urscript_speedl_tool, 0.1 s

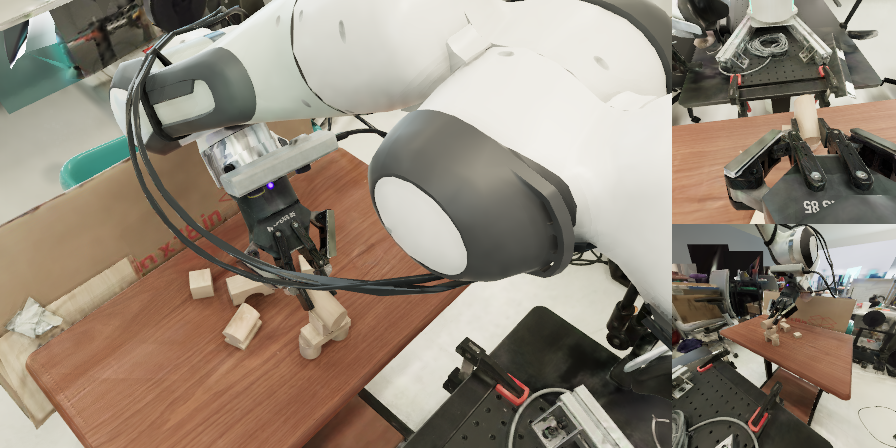R -24 639 446, 47 63 -62, -79 -1 -61, 30. Camera 736, 0 75 66, 100 0 0

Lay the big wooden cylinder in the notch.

speedl(in_tool([0.000, 0.000, 0.000, 0.00, 0.00, 0.00]), a=5)
rq_move(254)
